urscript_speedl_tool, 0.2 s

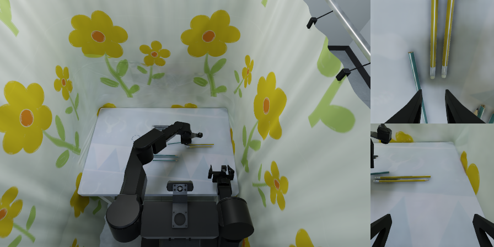R 217 1165 435, 0 35 94, 100 1 0, 99. L 18 1223 630, 3 100 1, 4 1 -100, 27. Camera 1269, 1 84 54, 100 -1 0

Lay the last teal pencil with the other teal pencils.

speedl(in_tool([0.000, 0.000, 0.000, 0.00, 0.00, 0.00]), a=5) # right
rq_move(3) # right
speedl(in_tool([-0.107, -0.041, 0.009, -0.06, -0.08, -0.09]), a=5) # left
rq_move(182) # left
